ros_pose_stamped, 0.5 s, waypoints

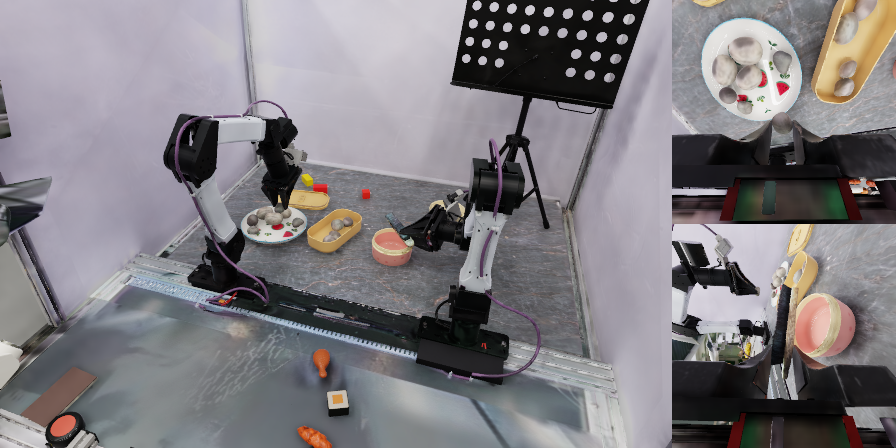R 246 -118 103, 30 94 -18, 33 -27 -90, 32. L 244 249 128, 29 -9 -95, -14 -99 5, 31. Camera -778 -256 817, 79 26 -56, 32 -95 0
right_pose: {position: {x: 0.2460, y: -0.1184, z: 0.1034}, orientation: {x: -0.766, y: -0.038, z: -0.226, w: 0.601}}
right_gripper: {position: 0.0322}
left_pose: {position: {x: 0.2438, y: 0.2495, z: 0.1283}, orientation: {x: 0.986, y: -0.066, z: 0.151, w: 0.033}}
left_gripper: {position: 0.0309}

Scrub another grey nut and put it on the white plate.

right_pose: {position: {x: 0.2455, y: -0.1186, z: 0.1044}, orientation: {x: -0.767, y: -0.036, z: -0.224, w: 0.600}}
right_gripper: {position: 0.0000}
left_pose: {position: {x: 0.2379, y: 0.2563, z: 0.1254}, orientation: {x: 0.990, y: -0.037, z: 0.132, w: 0.023}}
left_gripper: {position: 0.0002}
